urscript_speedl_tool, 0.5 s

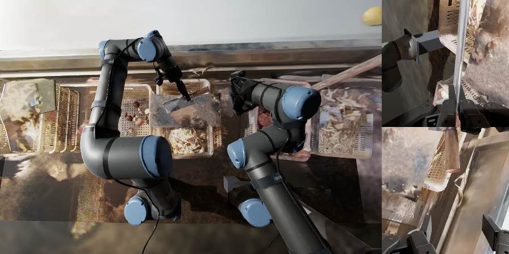R 154 570 239, -32 82 48, -38 -58 72, 62. L -35 705 236, 46 59 -66, -13 79 61, 4. Camera 1171, -3 99 12, 100 3 0

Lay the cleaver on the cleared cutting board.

speedl(in_tool([0.183, -0.001, 0.111, -0.05, 0.08, -0.13]), a=5) # right
rq_move(74) # right
speedl(in_tool([0.000, 0.000, 0.000, 0.00, 0.00, 0.00]), a=5) # left
rq_move(255) # left
